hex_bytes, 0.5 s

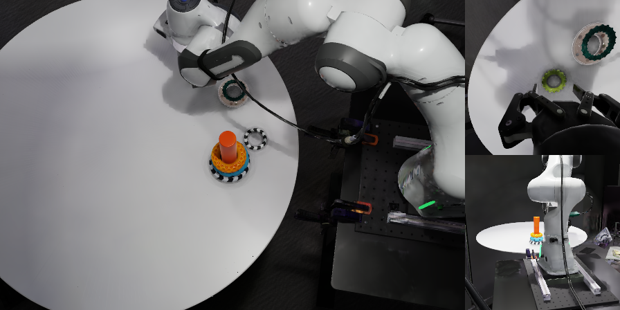R -107 1458 684, 0 100 0, 19 0 -98, 88. Camera 1489, 0 96 29, 100 0 0

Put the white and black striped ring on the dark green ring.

97BACA7AD7FE8026C2000
